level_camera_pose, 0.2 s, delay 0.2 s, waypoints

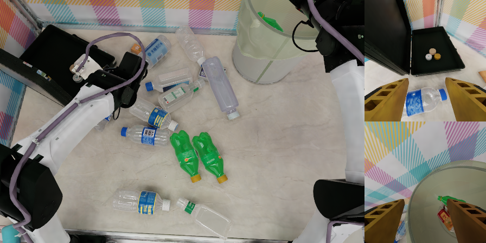R 263 404 456, -5 35 94, 88 46 -13, 77. L -265 624 310, -69 56 45, 57 5 82, 65. Camera 753, 0 95 30, 100 0 0
R566601364495535594588546487077 L434656328431556545557505582065

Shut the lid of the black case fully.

R558594349490537592594535496077 L432644316422537551555502583074
